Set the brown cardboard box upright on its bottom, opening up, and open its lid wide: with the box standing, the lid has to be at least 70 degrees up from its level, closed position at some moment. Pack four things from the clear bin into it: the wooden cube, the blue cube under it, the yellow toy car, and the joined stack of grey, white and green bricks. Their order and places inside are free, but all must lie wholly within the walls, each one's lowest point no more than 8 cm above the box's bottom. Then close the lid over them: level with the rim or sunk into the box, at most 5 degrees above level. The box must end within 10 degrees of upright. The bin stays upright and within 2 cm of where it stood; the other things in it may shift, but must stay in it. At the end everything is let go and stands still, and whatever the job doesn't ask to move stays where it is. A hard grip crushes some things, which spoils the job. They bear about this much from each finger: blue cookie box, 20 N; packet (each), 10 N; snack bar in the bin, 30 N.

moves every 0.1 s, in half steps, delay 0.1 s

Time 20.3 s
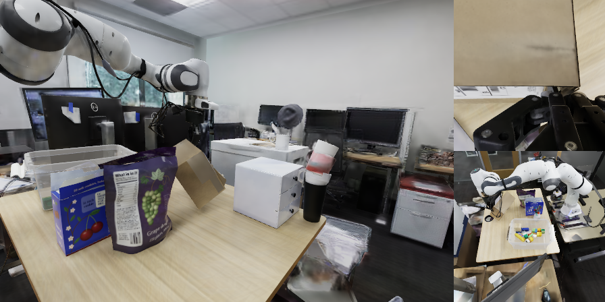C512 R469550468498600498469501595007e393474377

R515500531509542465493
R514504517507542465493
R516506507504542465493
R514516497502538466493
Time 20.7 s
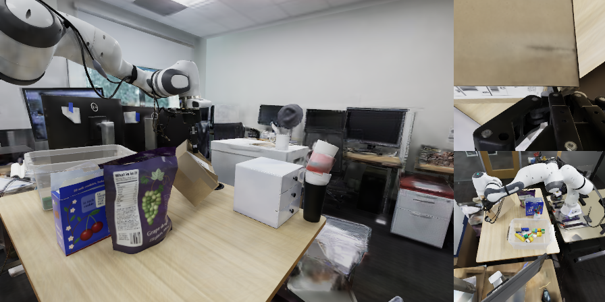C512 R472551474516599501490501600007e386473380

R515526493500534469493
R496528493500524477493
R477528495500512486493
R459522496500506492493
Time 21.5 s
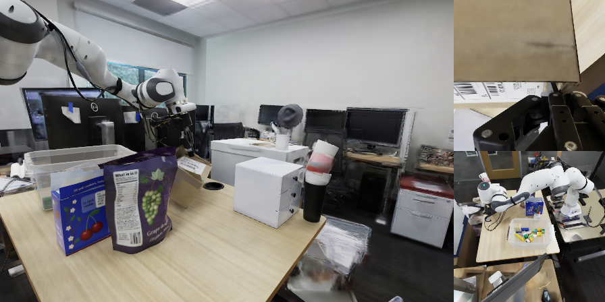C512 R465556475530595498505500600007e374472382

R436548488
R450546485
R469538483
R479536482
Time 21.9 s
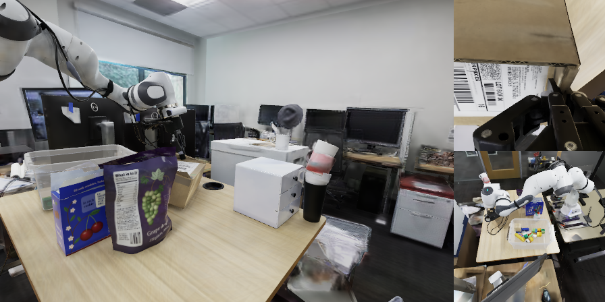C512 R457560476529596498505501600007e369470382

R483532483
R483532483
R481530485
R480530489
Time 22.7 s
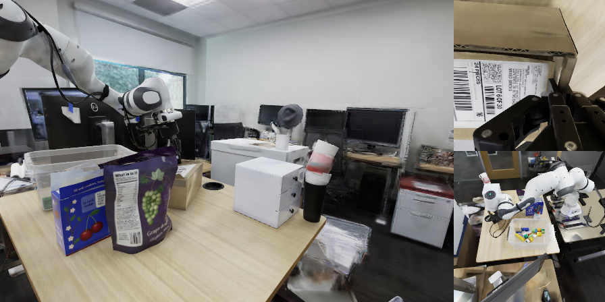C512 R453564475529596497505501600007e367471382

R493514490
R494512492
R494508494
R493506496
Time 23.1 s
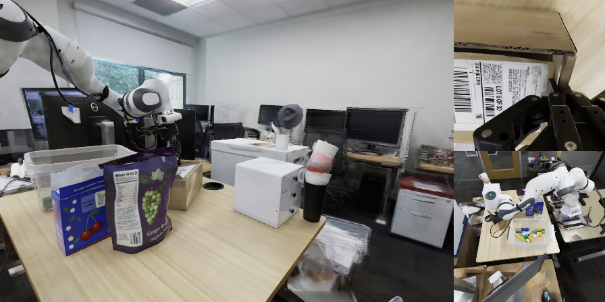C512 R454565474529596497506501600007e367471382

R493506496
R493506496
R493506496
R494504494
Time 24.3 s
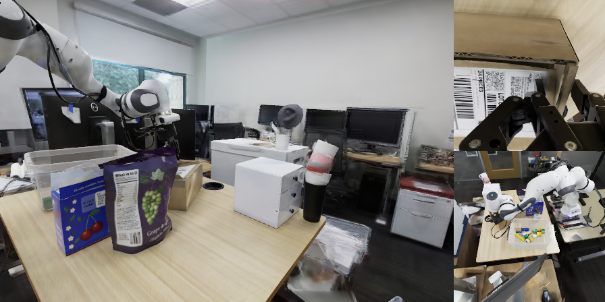C512 R451563474529596498505501600037e365467380

R495390434499504496500
R507416412499504496500
R514442399499506496500
R520458399500504494500
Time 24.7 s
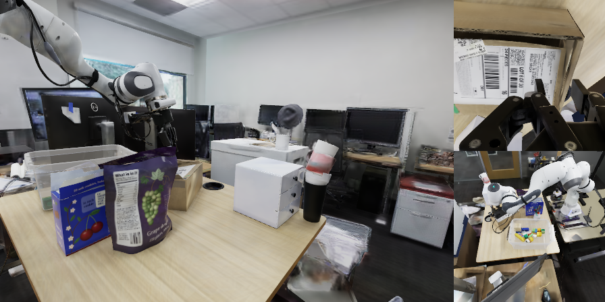C512 R451550464531595496507502600037e361457374

R521462401501504493500
R523462405504504493500
R521462406504504493500
R523462408506504494500
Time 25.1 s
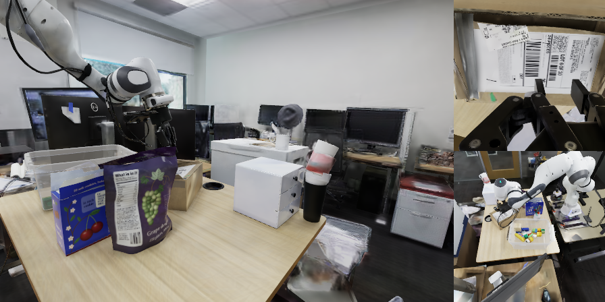C512 R454549449534594494508503600037e359449366

R523464408506502494500
R524468409506502494500
R526470411507504496500
R527472412507504496500
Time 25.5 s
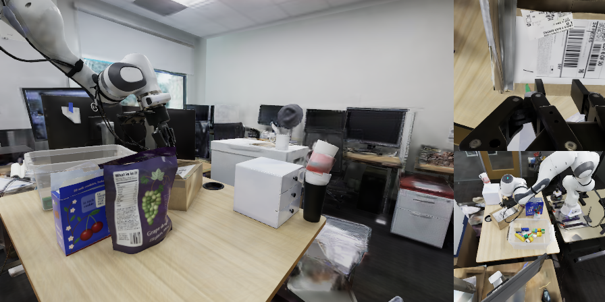C512 R456548434536593493509504599037e358442358

R531480416507504496500
R534486419507504496500
R534488433508502494500
R538498458508502494500
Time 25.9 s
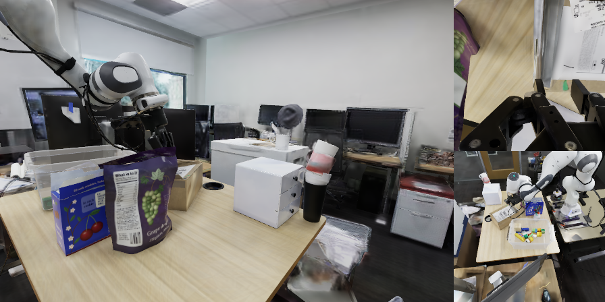C512 R459551420537592492511504599037e359437352

R538506481508502497500
R542506497507502496500
R544496506507502496500
R550494512507502496500
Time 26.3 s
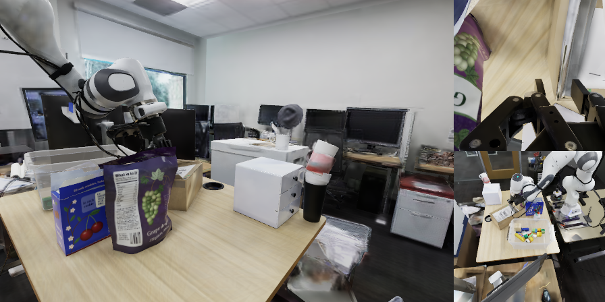C512 R459556415536593493511503599037e361437351

R550492515506502494500
R551492516506502494500
R553492515504500493500
R553492515504500493500
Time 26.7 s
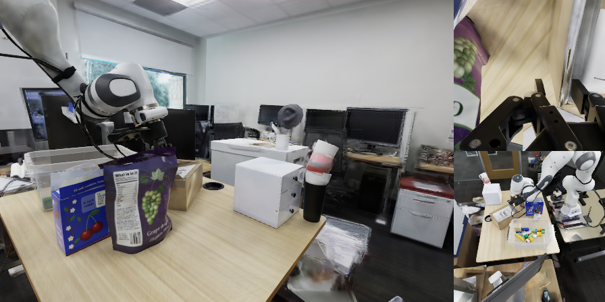C512 R460559415536593494512502599037e363437352

R554492513503500491500
R554492513501500493500
R551488513501500493500
R550484515503500494500
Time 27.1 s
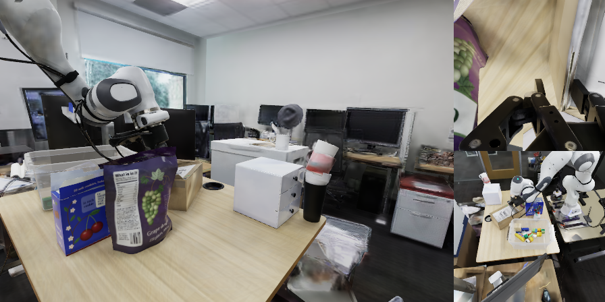C512 R461562414536593494512502599037e363438354

R550478518504500493500
R548474519504500493500
R547472518504500493500
R547474518501500493500
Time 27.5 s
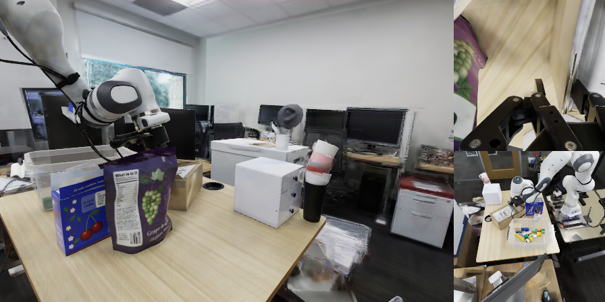C512 R462562415536593495512501599037e364439355

R541476515501500493500
R533482512
R518490507
R507496501
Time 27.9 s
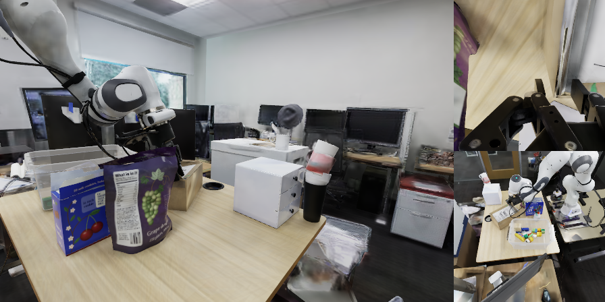C512 R467559417539592496511500599037e364440356

hold
R497498497
R496498496
R494498497
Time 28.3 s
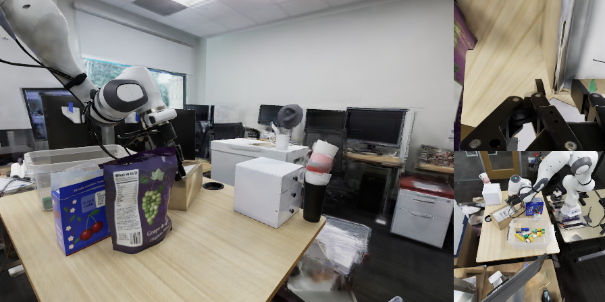C512 R468560417540592495511500599037e364441357

R494498497
R493498499
R493498499
R493500499
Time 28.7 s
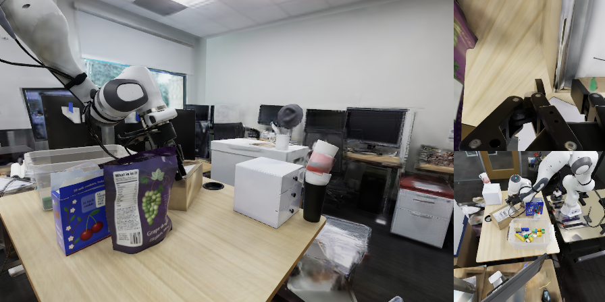C512 R468559417540592495512500599037e364441357

R493500499
R496500499
R496500499
hold
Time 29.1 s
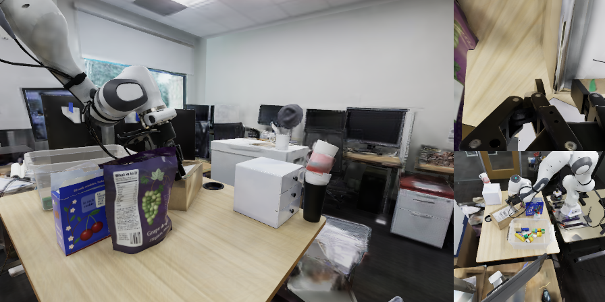C512 R468559417539592495511501599037e363441357

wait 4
R497500500501500501463
R496500499501500501464
R497500497501500501467
R499502499500500500477
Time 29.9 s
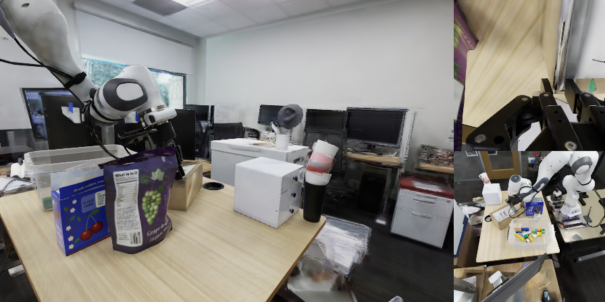C512 R467559417539592495512500599013e363440357

R499502499500500500488
hold
hold
hold
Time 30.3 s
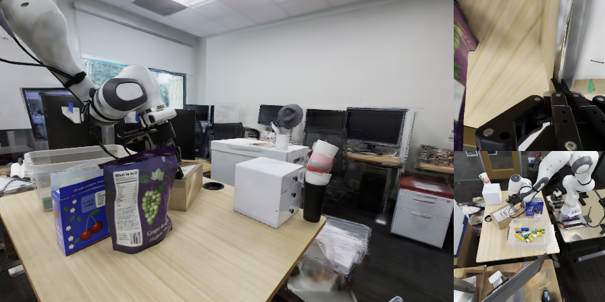C512 R467559416539592495512500599003e364440356

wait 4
R504494504502500516498
R507490507503500531498
R513482510505500547498
R519472515509498554498
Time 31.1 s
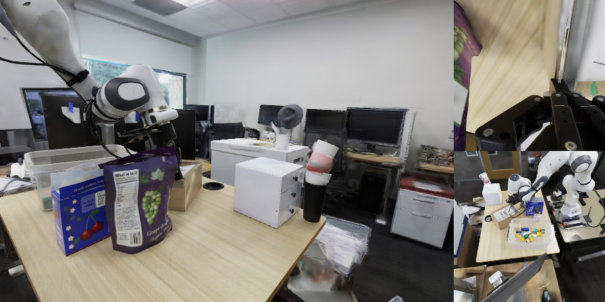C512 R466560416529596494513502599003e368440355

R523468519511498555498
R523470522511498555498
R523476525509496554498
R523484528508496552498
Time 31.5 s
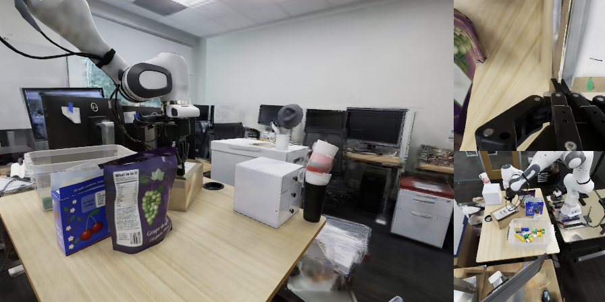C512 R468554416500600500513500599003e379440353

R529496528505496552498
R531510528504496551498
R533522526502496535498
R533530526502496535498
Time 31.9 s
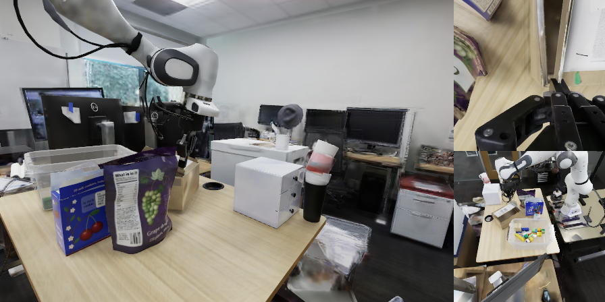C512 R469549416475597504512499599003e389444355

R529530528501498540498
R526528528500498534498
R534528525502498535498
R533528524503498542498
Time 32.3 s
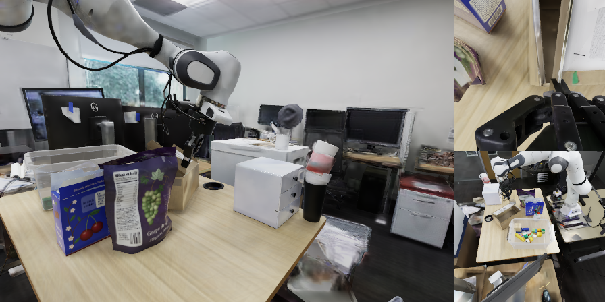C512 R470549418459591505512500599003e399452359

R529528522503498534498
R529532519502496521498
R523534517500496511498
R513530518500498506498
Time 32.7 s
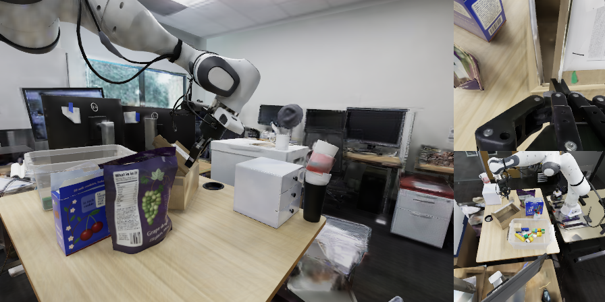C512 R473550418448585506512501599003e407460360

R507526518
R507526515
R509524511
R510518507
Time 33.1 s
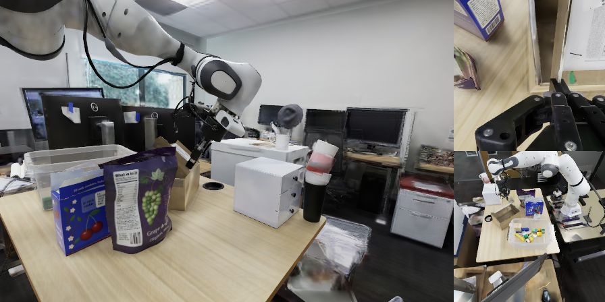C512 R473552420446584506511501599003e409463361

R510512504
R507508501
R504508501
R501508504
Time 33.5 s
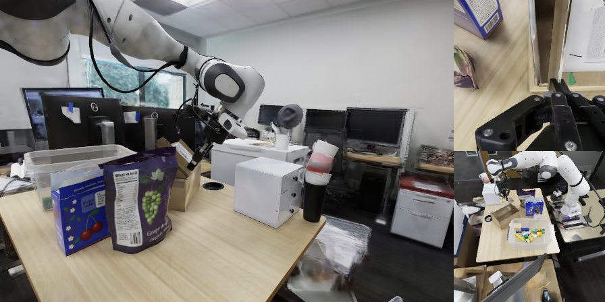C512 R474552420445583506511500599003e410465361

R500508503
R500508503
R500506503499500499520
R501506501499500499520
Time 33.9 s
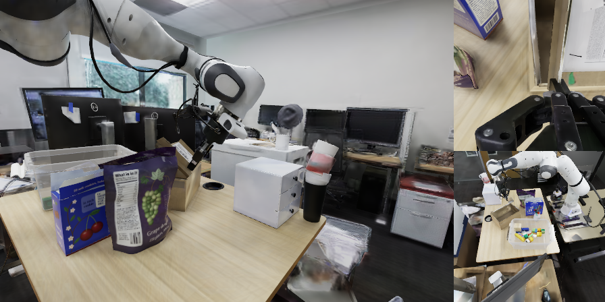C512 R474552420445583506511500599005e411465361

R511472503499500496517
R523434503498500490507
R500410508497500475500
R469400509495498462500
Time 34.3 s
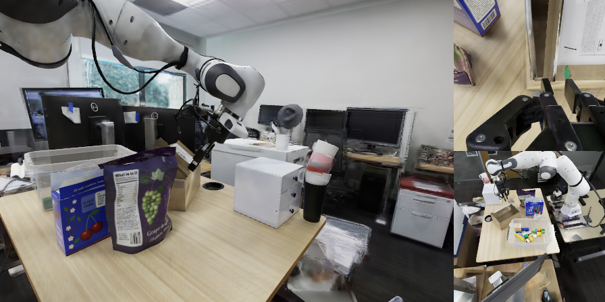C512 R477550422449586506511500599022e408463361

R434400511494498452500
R401404510494498449500
R383416500494498452500
R377430489497498455500
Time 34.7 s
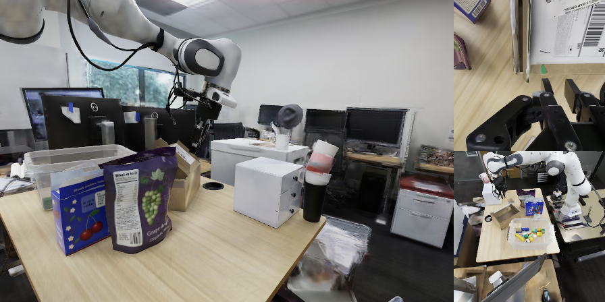C512 R472537431475597501509502600022e395451359

R401456473500498472500
R403476473500498472500
R408490477500500469500
R423496476500500475500
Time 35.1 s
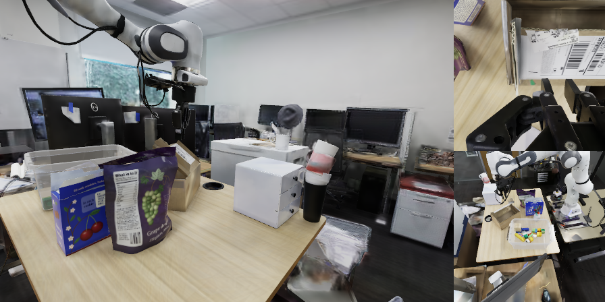C512 R461530434496600499510502600022e380440352

R412508490500498475500
R412518496500498472500
R418522495498498473500
R414532503498496473500
